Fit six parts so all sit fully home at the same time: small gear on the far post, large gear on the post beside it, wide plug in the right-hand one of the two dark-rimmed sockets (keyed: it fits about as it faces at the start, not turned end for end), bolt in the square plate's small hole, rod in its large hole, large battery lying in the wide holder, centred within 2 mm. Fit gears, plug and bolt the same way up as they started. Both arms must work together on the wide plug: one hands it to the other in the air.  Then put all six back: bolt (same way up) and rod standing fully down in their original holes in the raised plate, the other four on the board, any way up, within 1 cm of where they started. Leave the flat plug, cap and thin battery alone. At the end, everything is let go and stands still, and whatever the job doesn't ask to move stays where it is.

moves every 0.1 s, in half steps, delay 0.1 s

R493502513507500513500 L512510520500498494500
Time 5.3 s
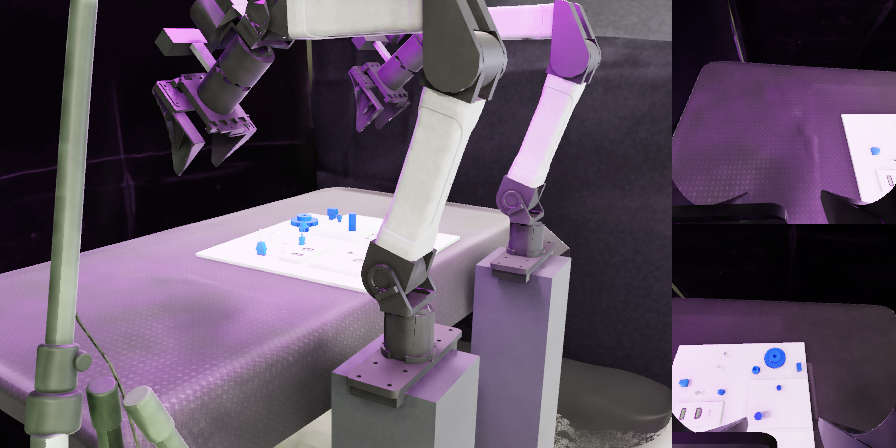C515 R514540596436566540553500585073 L450542489437567540552498585074

R485504527517500525500 L522520541501498487500
R492526528517498525500 L534530560501496479500
R502556524512498514500 L537542569499492472500
R500568520509496508500 L538550567498488470500
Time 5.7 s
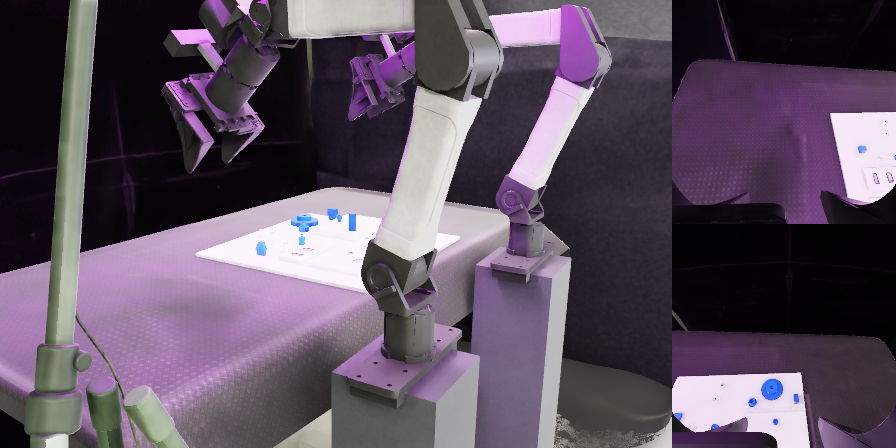C515 R509535602426546548554500584073 L453543496441569542554495584074

R496576521509494508500 L537550566498486470500
R495580523509494511500 L538546564498484470500
R495590526507494510500 L538546567498484470500
R500582511 L526536548498486479500
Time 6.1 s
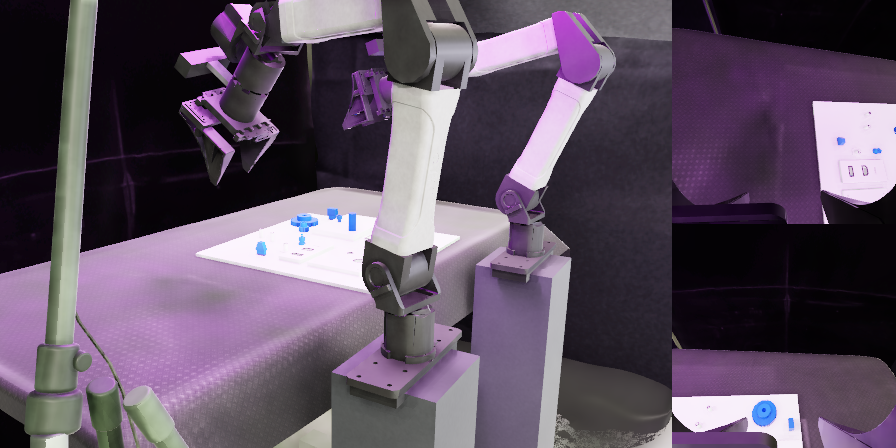C515 R506540608420529552554499584073 L460549508451577541551488585074

R499600510499496496500 L529538548498486479500
R493610516501496499500 L532540553498488476500
R496632521500496497500 L541546567497488472500
R504624510493496490500 L532542547497490477500
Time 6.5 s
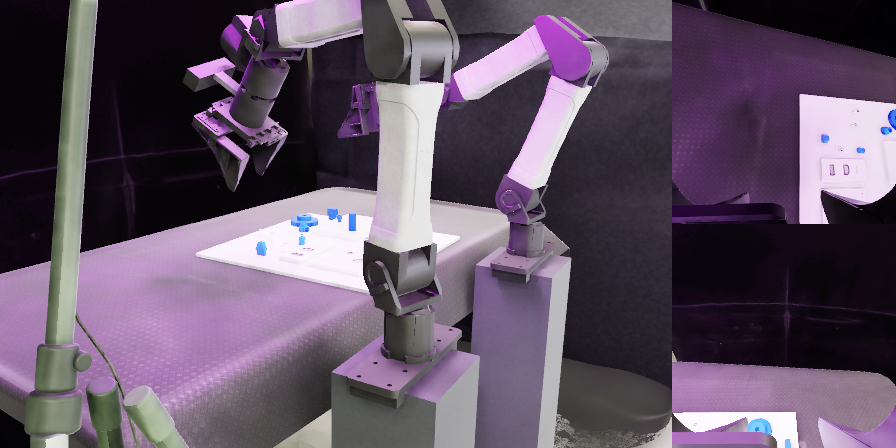C515 R503546612417517553553497585073 L464552517457581540546482587074

R507622504491496489500 L533542549498490476500
R501614504496496493500 L538540556497490475500
R503628508494498492500 L545546568498492470500
R511622500488498486500 L539544552497492475500
